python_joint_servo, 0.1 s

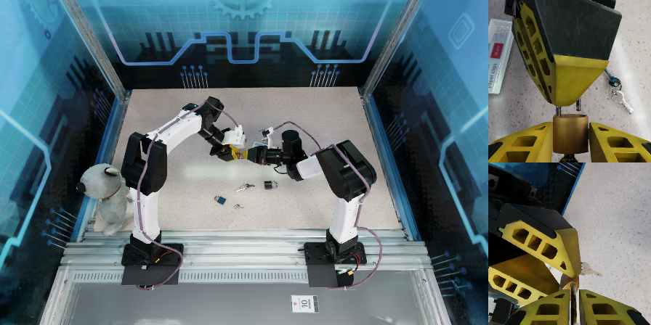R joints 25 109 43 47 -51 46, 332 -7 110, 20 96 -21, 42 -28 -86, 3. L joints -25 117 93 -57 38 71, 333 29 112, -16 -61 -78, -98 21 3, 24. Camera -190 -7 946, 51 0 -86, -1 -100 -1
right.servo_j([0.432, 1.909, 0.743, 0.821, -0.898, 0.802])
right.gripper.move(0.003)
left.servo_j([-0.445, 2.036, 1.629, -0.990, 0.669, 1.246])
left.gripper.move(0.024)

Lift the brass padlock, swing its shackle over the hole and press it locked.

right.servo_j([0.462, 1.949, 0.765, 0.818, -0.873, 1.179])
right.gripper.move(0.000)
left.servo_j([-0.454, 2.065, 1.645, -0.973, 0.667, 1.248])
left.gripper.move(0.000)
